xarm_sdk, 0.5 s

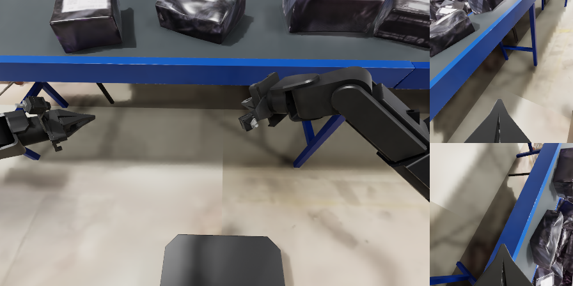R 552 -41 99, 50 58 -64, 49 42 77, 0. L 505 352 88, 61 -69 -38, -79 -51 -33, 0. Base. Camera 217 26 469, 50 2 -87, 2 -100 -1
right.set_servo_cartesian([552.2, -41.5, 99.4, 129.9, -4.2, 135.9])
right.set_gripper_position(0)
left.set_servo_cartesian([505.2, 352.2, 87.7, -139.4, -59.6, -93.6])
left.set_gripper_position(0)
base.move(0.0, 0.0, 0.0)

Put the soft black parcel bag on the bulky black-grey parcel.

right.set_servo_cartesian([540.4, 6.2, 129.9, 135.7, 4.0, 152.9])
left.set_servo_cartesian([490.5, 370.2, 110.6, -134.6, -57.4, -107.7])
